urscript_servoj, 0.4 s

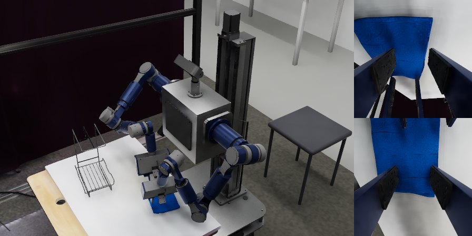R joints -33 108 26 -88 51 108 13, 302 57 59, 3 21 -98, 96 -27 -3, 45. L joints -109 -104 131 -132 -36 137 -148, 337 127 60, -10 -40 -91, 97 -26 1, 46. Torso joints 277. Base. Head 0 48. Camera 983 1292 1402, -45 -69 -56, -84 54 0
servoj([-0.5679, 1.8813, 0.4512, -1.5308, 0.8878, 1.8779, 0.2290]) # right
rq_move(121) # right
servoj([-1.9042, -1.8116, 2.2827, -2.2954, -0.6197, 2.3872, -2.5820]) # left
rq_move(119) # left
set_torso([0.277])
set_base([0.000, 0.000, 0.0000])
set_head([-0.0003, 0.8370])

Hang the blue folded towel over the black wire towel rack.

servoj([-0.5654, 1.8685, 0.4463, -1.5407, 0.8821, 1.8826, 0.2334]) # right
rq_move(119) # right
servoj([-1.9003, -1.8029, 2.2960, -2.3092, -0.6419, 2.3909, -2.5970]) # left
rq_move(120) # left
set_base([0.000, 0.000, 0.0002])
set_head([0.0000, 0.8351])
